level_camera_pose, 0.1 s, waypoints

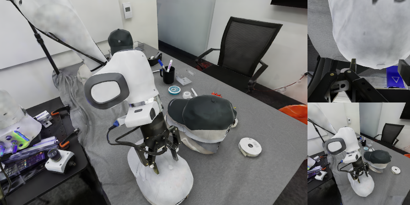R 13 452 217, 25 85 -46, 83 5 55, 70. Camera 617, -4 67 74, 100 6 0
R503613304525585454583505555070

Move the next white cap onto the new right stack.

R505614304525586456583504556069
